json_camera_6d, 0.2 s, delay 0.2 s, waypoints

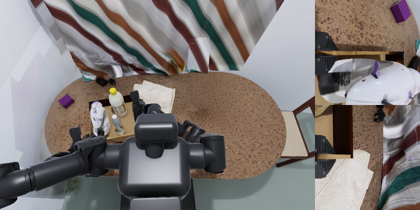R -130 -26 1277, -13 -30 94, 98 -18 8, 9. L -409 188 1146, -10 -16 98, 98 -17 7, 9. Camera 1206, -1 -47 -88
{"right": {"position": [-0.130, -0.026, 1.277], "rotation": [-0.143, -0.936, -0.321, 0.982, -0.176, 0.075], "gripper": 0.009}, "left": {"position": [-0.409, 0.188, 1.146], "rotation": [-0.153, -0.973, -0.173, 0.983, -0.167, 0.073], "gripper": 0.009}}

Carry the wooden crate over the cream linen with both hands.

{"right": {"position": [-0.158, -0.003, 1.278], "rotation": [-0.153, -0.934, -0.323, 0.978, -0.190, 0.086], "gripper": 0.000}, "left": {"position": [-0.430, 0.220, 1.146], "rotation": [-0.162, -0.973, -0.167, 0.980, -0.178, 0.086], "gripper": 0.000}}
